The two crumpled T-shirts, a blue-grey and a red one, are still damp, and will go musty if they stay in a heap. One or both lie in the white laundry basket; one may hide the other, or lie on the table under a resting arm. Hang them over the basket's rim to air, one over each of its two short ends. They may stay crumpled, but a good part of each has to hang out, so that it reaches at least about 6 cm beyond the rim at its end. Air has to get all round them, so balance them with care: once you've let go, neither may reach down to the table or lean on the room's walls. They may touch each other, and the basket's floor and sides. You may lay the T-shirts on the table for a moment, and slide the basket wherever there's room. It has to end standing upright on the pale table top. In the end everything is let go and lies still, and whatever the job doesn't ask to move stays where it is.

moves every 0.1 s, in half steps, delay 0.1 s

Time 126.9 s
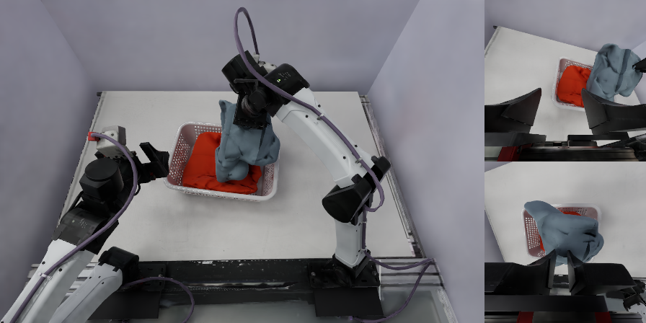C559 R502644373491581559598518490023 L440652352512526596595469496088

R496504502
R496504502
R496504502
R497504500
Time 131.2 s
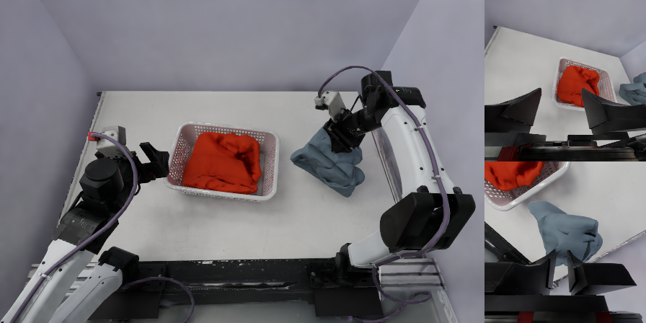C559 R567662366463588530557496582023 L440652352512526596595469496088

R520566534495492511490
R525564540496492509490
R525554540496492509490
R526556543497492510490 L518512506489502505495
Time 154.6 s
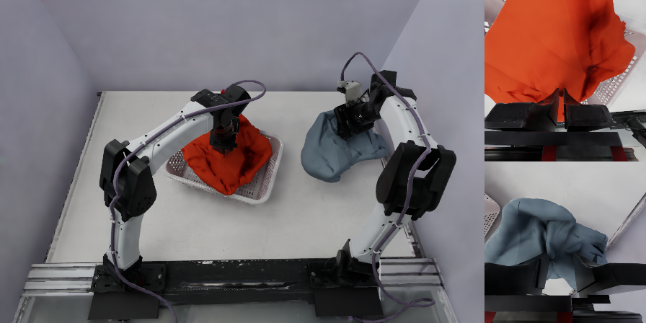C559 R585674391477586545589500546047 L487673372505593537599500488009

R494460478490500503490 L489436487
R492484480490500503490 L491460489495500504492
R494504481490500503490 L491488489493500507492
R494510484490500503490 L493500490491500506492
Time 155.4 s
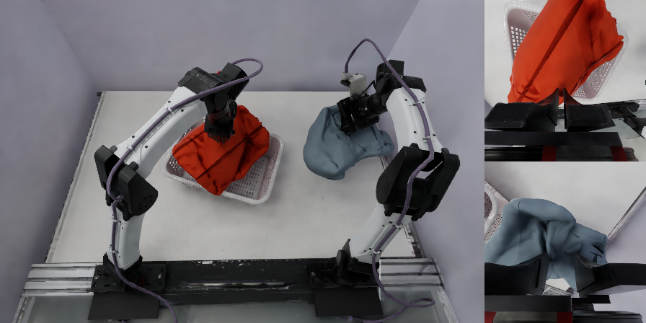C559 R584670388476588541589503546047 L486660370505593537599500488009

R499504502 L503516502495500504492
R499504502 L503520502495500504492
R500504503 L505522503495500504492
R500504503 L505522503495500504492
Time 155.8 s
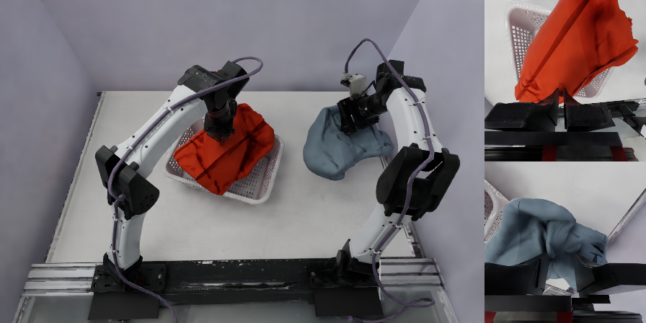C559 R584670388476588541589503546047 L486659370505593537599500488009

R500504503 L504522505
R499506502 L504518505
R500506500 L505512503
R500508500
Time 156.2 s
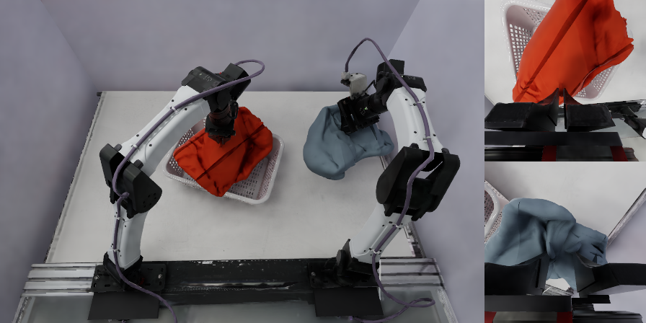C559 R584670388476588542589503546047 L486663370503594535599502488009

R500508500 L502496501
R500506500 L500494500
R500506500
hold
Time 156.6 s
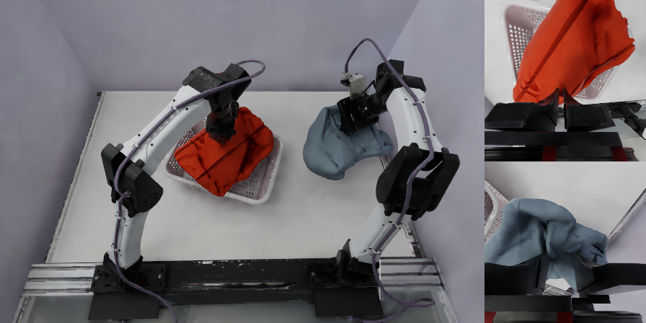C559 R584670388476588541589503546047 L486662370503594535599501488009

hold
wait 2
R486494492503486500490 L500468500509490491492
R470488483504472498490 L499438502518482486492
R470488481506470499490 L499432502520480482492
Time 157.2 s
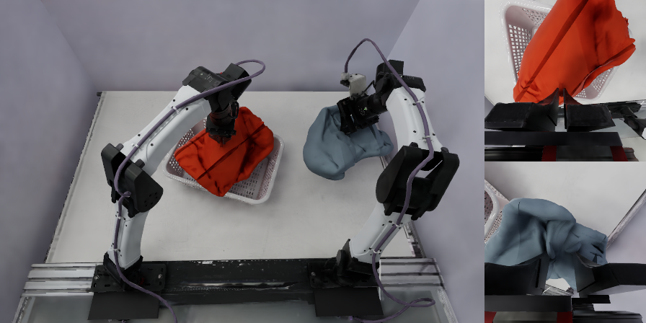C559 R583670388474588541587503550047 L487661371504593536600500491009

R458482472506462499490 L471418509524472483492
R451474465507456497490 L447412516527464487492
R458474465506462499490 L447428519523468492492
R460472464507464497490 L428454525517468500492
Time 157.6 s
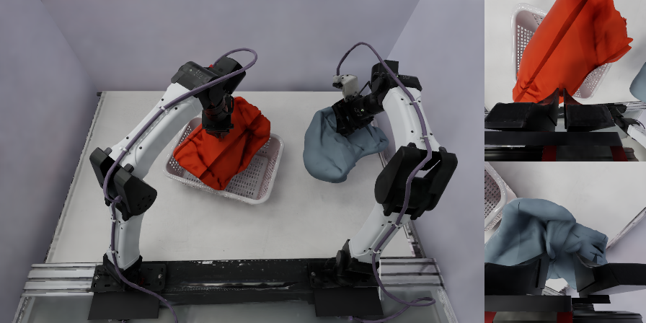C559 R577669387468587537577501564047 L482652372504590544600494503009

R464472464506466499490 L419476528513472507492
R462474463507464497490 L404486527509470509492
R467478467506470499490 L414488520507474510492
R466476466506468499490 L414490520507474510492
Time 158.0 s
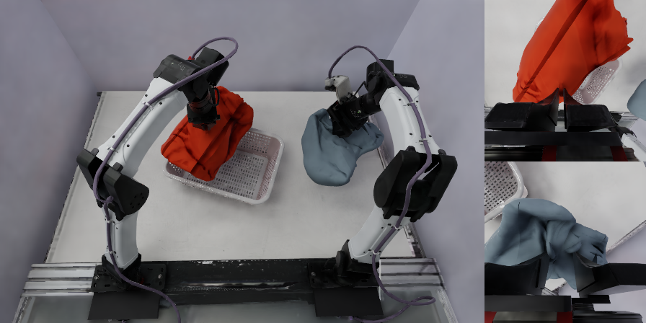C559 R573667384463586534567499574047 L470652377495589545599497516009

R466474466506468499490 L414492520506476512492
R462474463506464499490 L404498520505472513492
R466476466504470501490 L416494518506476512492
R460470464507462500490 L425516512503478512492
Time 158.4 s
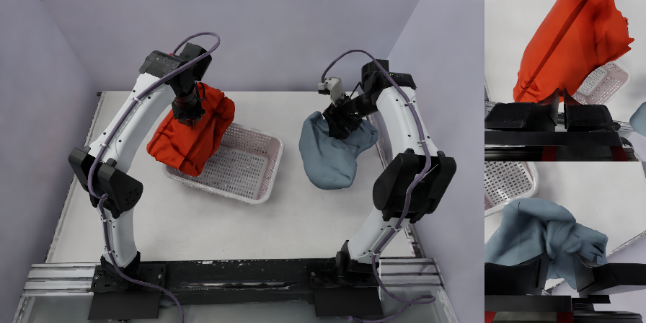C559 R569666382459586529556498583047 L459653381486589543596502527009

R455462460508456499490 L437534509502480514492
R461464465508462499490 L455530507503484510492
R455458463510458500490 L475536511504488508492
R454454462513456499490 L490542510505494506492
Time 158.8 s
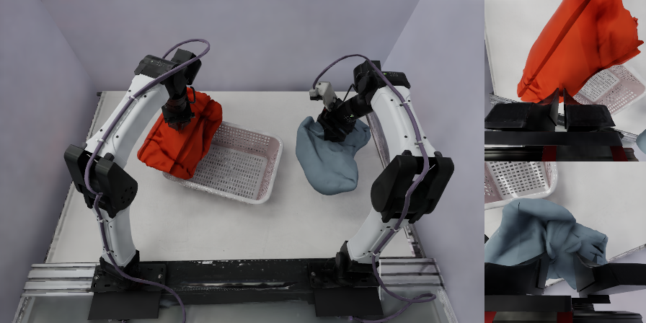C559 R564666379456587523542498591047 L453659381480590539594507532009

R451450462513452499490 L499556504504496505492
R449450461512452501490 L503554500502496504492
R457454464512458501490 L506540502505496503492
R473466469509470501490 L505516503509498501492
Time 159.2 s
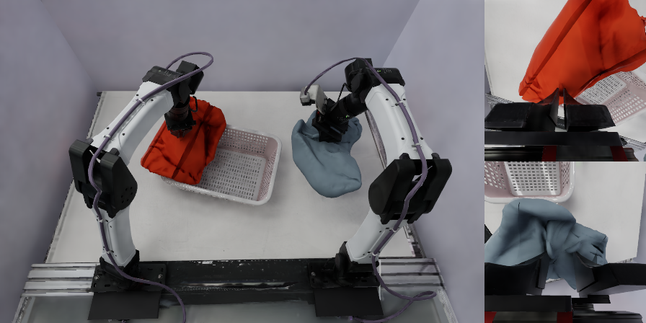C559 R557662376452586517522493597047 L453670381478591535594510533009

R485474472506480502490 L505514503508498503492
R494474478504488501490 L506516502508498503492
R494474481503492502490 L506516502506498502492
R494474484503494502490 L506518499505500503492
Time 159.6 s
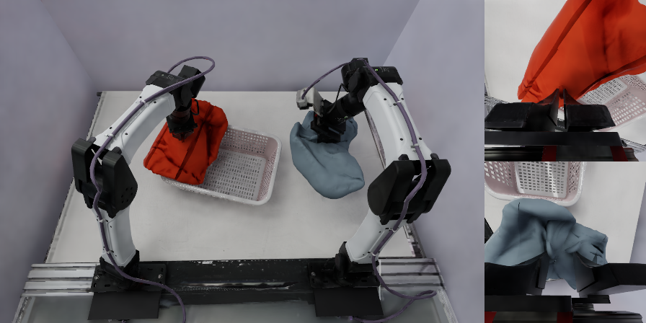C559 R556661374451586514515493599047 L454673381478591535594510534009

R493476485505496503490 L503516500505500503492
R495478487 L504518498
R495484489 L504520498
R497494493 L504516498504500505492
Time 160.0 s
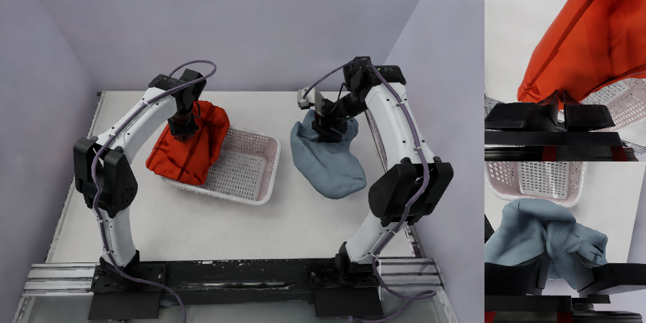C559 R555658373450585516514490599047 L454675381478591535594510534009

R498504499 L502510497
R499508502 L500504497
R500508503 L497504498
R500508503 L497504498
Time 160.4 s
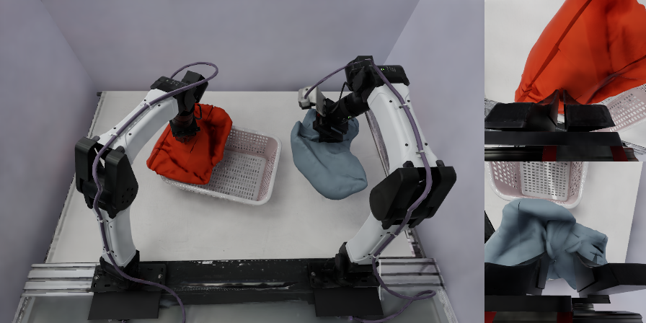C559 R555657372449585516514490599047 L455676381478591535594510533009

R500508503 L497504498
R500508503
R500508503 L497498498
R500508503 L496496499
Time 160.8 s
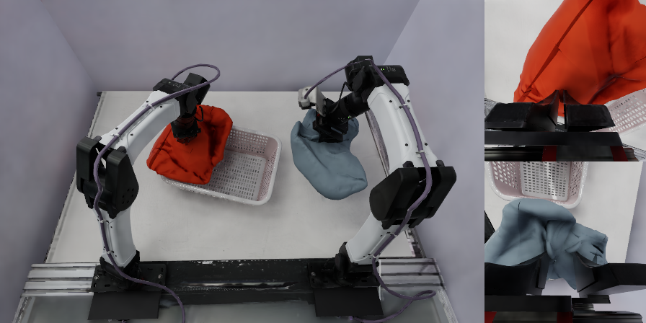C559 R555657372449585516514490599047 L455677381476590536594511534009

R500508503 L497496498
R500508503 L497494498
R500506503 L497496498
R500504500 L497496498
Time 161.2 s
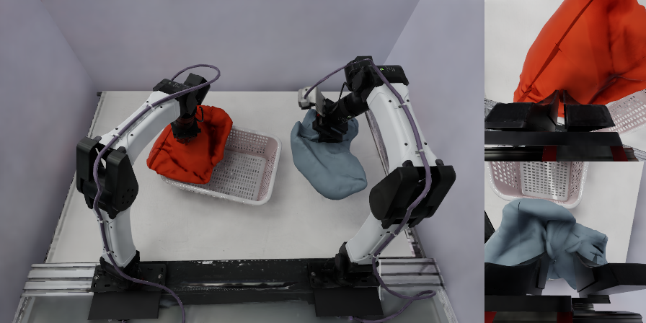C559 R555658373449585515514491599047 L455677381476590536593511534009

L498498499
L498498499
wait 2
L498474499
L498446499
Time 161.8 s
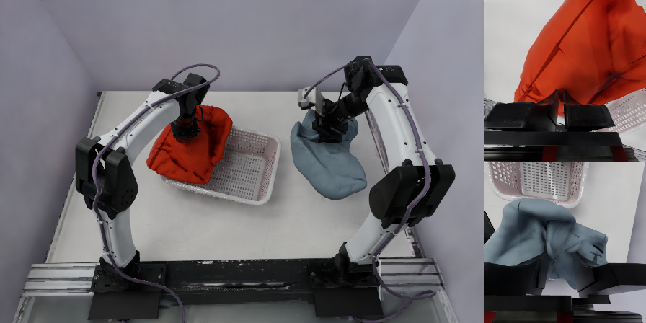C559 R555658373449585515514491599047 L455677381476590536593511534009

L494426498500498500492
L490418497
L474458489494492501492
L462494480492488501492
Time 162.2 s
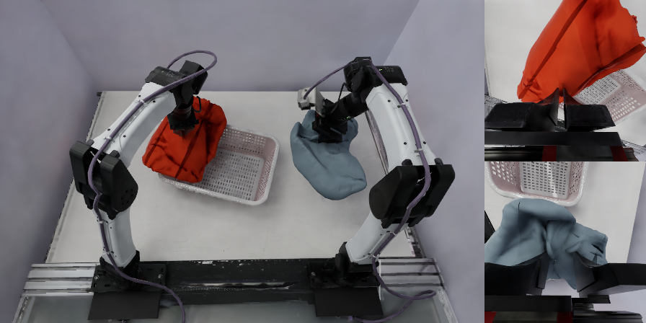C559 R555658373449585515514491599047 L454664381476589539593510535009

L466532486492490501492
L475544490496492499492
L491542499
L501526508503498495492
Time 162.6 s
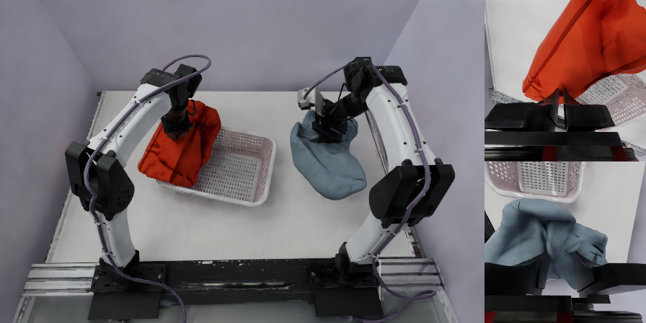C559 R555658373449585515514491599047 L449671377473590533592514537009

L505520513505498494492
L505520513505498494492
L505522513503498495492
L505522513503498495492
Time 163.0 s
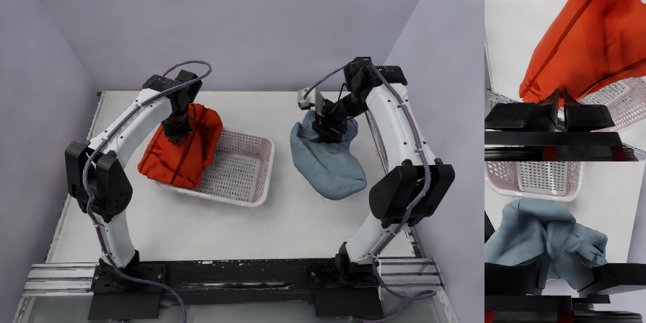C559 R555658373449585515514491599047 L449673377473590534592514537009

L503522512503498495492
L503524512503498495492
L503522512503498495492
L505514511503498495492
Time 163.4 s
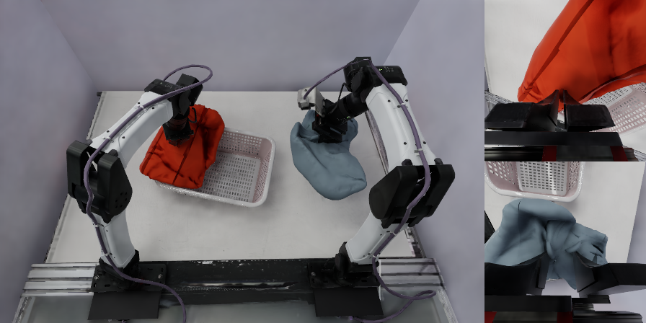C559 R555658373449585515514491599047 L449676378473590534592514538009

L503508510502498494492
L503504510
L503504507
L503504507
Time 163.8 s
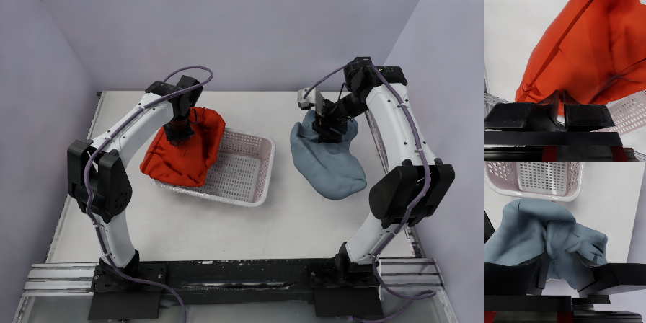C559 R555658373449585515514491599047 L450677378473590534592513538009

L503504507
L503502507
L503502507
L504502505
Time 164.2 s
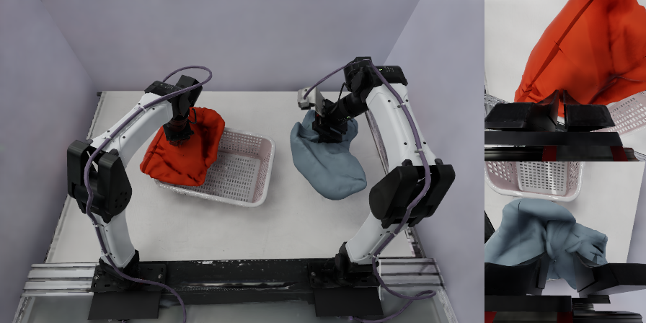C559 R555658373449585515514491599047 L449677378474590534592512538009

L503502502
L503502502
hold
hold
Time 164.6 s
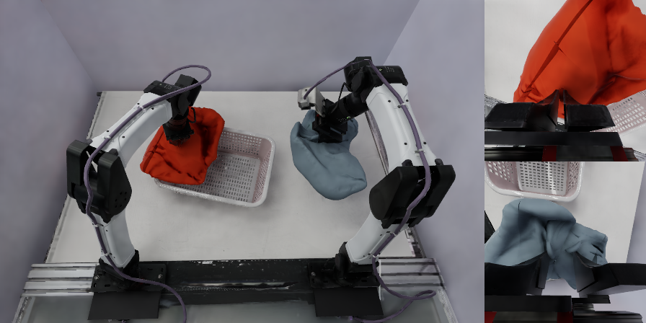C559 R555658373449585515514491599047 L450677379475590535592511539009

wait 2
R472502495498496499490
R442504488496492499490
R417506482496488499490
R436506486496492499490
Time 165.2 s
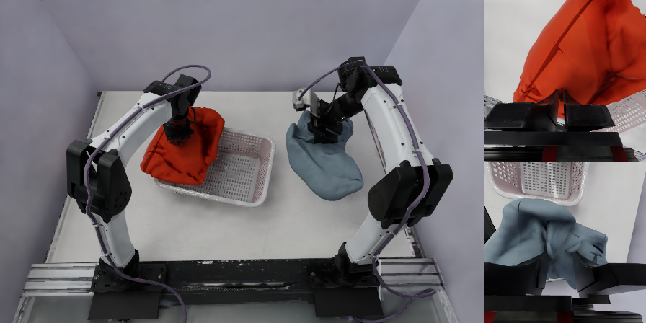C559 R547658371448585511508492599047 L450677379475590535592511539009

R441506490496496499490
R441506492496498499490
R427508492496496499490
R439508496
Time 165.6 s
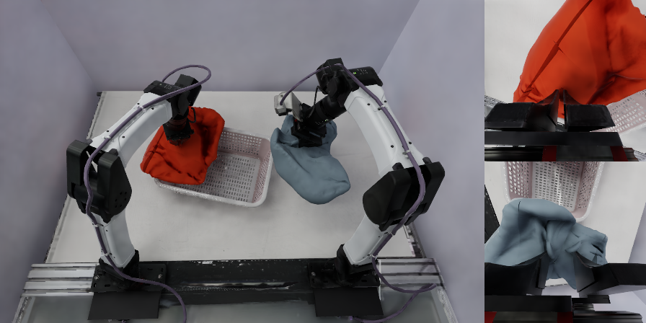C559 R537659367447585507502494600047 L450677379475590535592511539009

R436510496496496499490
R436512501494498498490
R423514501494496498490
R434512507494496498490
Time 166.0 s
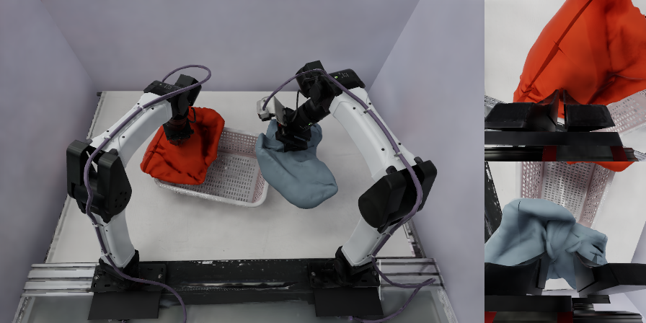C559 R526659363447585501497497600047 L450677379475590535592511539009

R430512509496496499490
R430512509497496500490
R418514505497494500490
R434512507
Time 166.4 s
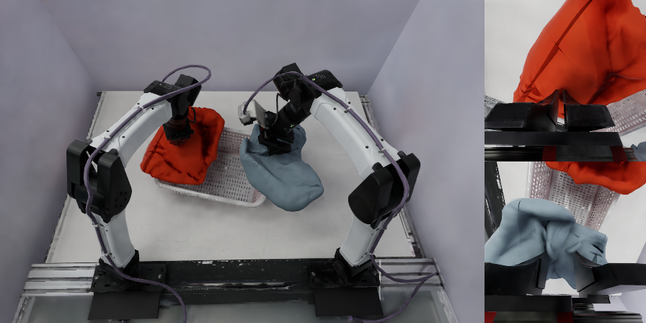C559 R515661361447585496492499600047 L450677379475590535592511539009

R440530508498496499490
R453544513
R464544519
R477558518
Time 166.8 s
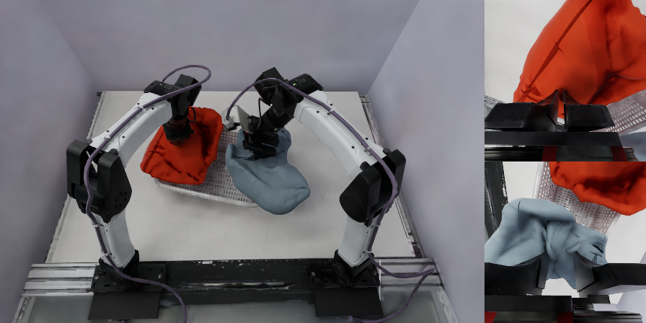C559 R507663360446584494488499599047 L450677379475590535592511539009

R484564516
R490566517
R493546520
R493536520
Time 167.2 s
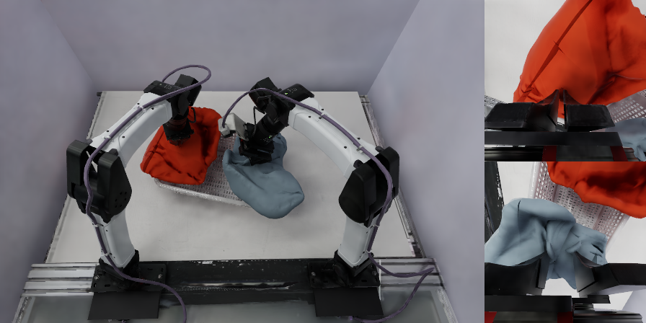C559 R506671360447585493488501599047 L450677379475590535592511539009

R493532520
R497536515
R496536512
R496532512
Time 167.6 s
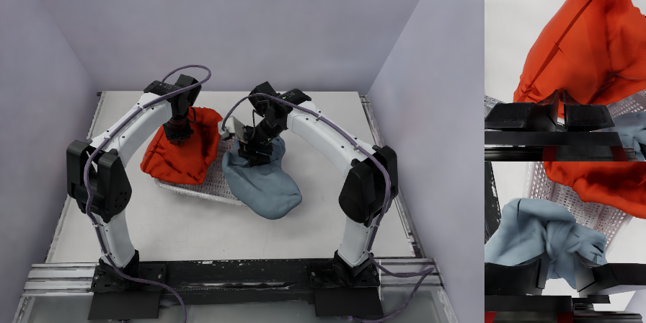C559 R505674360447584493489501599047 L450677379475590535592511539009

R498532513
R498528513
R498522513
R498516513
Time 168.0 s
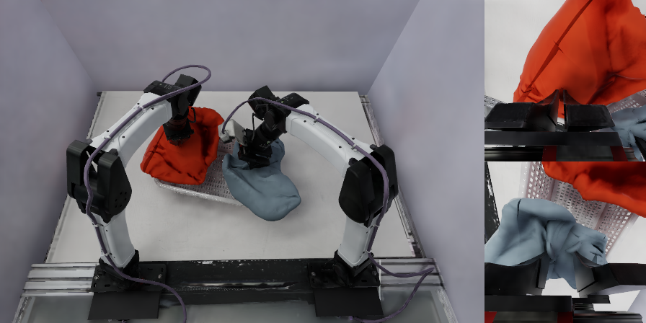C559 R505677361447584493489501599047 L450677379475590535592511539009

R498514513
R500514510
R499514509
R501514508
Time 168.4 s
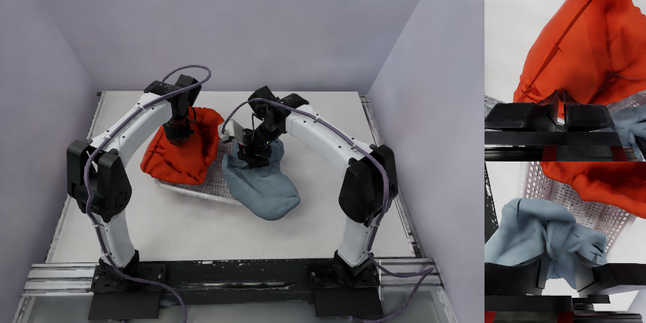C559 R505677361447584494489500599047 L450677379475590535592511539009

R500512507
R501512506
R499512504
R500510503
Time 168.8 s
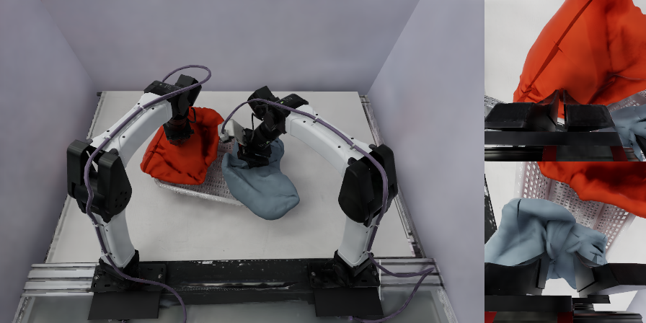C559 R505678362447585495490500599047 L450677379475590535592511539009

R500504500
hold
hold
hold
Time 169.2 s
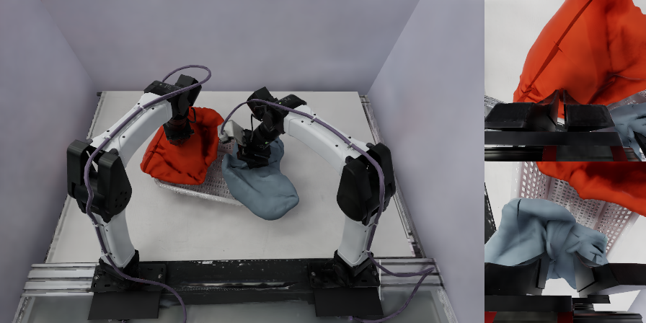C559 R505679362448585494490500599047 L450677379475590535592511539009

R500504500
R500512500
R500510500 L500472500
R501508498 L500446500
R501506498 L498422499
R501506498 L495412497
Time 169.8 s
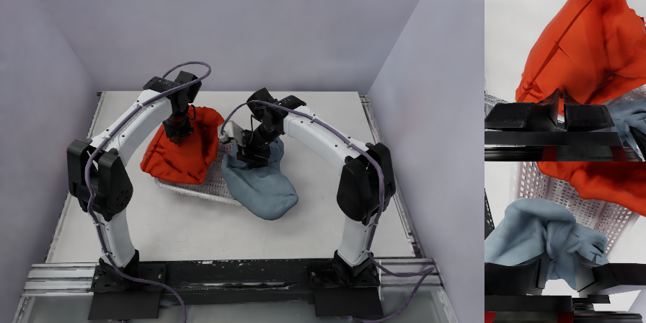C559 R505680362448585495490500600047 L451671380476590535592509539009

R501504498 L476432485499496504492
R501504498 L459454475497494505492
R501504498 L453498473497492505492
R502504497 L458520477498494503492
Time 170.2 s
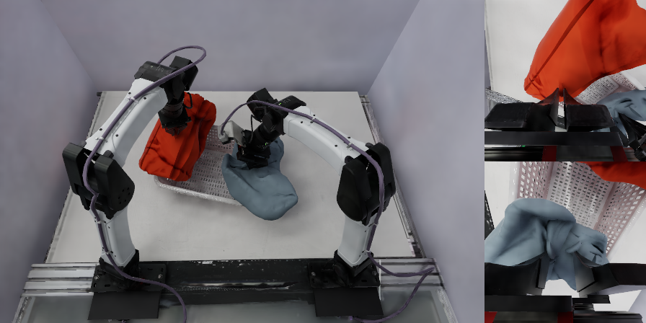C559 R505680362447585495490500600047 L448664379474591533591511541009

L473534483
L490526497510500500492
L497520505513502499492
L498506506513502499492
